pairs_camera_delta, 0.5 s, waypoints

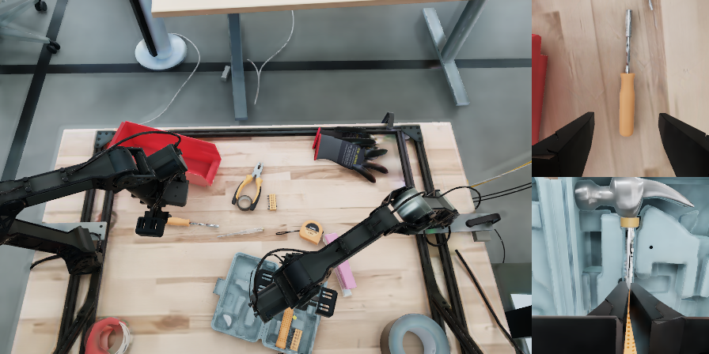R 64 299 970, -2 45 89, 96 26 -11, 0. L -240 73 984, 18 39 90, -10 92 -38, 47. Camera 1052, 1 -45 -89

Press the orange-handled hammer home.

R: position x=-4 y=+26 z=+7 rotation rx=+0.3 ry=+0.8 rz=-0.5 | L: position x=+0 y=+0 z=+0 rotation rx=+0.0 ry=-0.1 rz=-0.1 grip=+1
